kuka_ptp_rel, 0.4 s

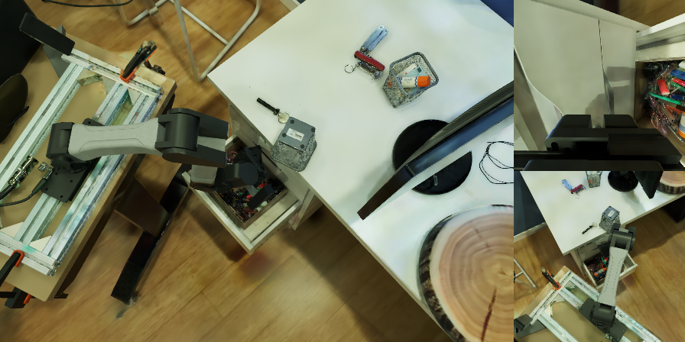R joints 23 164 62 59 -33 67, 332 277 -120, 36 74 -57, -31 -49 -82, 0. Camera 508 -100 1031, -12 26 -96, 90 43 0

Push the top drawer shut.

PTP_REL {A1 -0.40, A2 -0.08, A3 -0.42, A4 0.29, A5 -0.79, A6 -0.61}
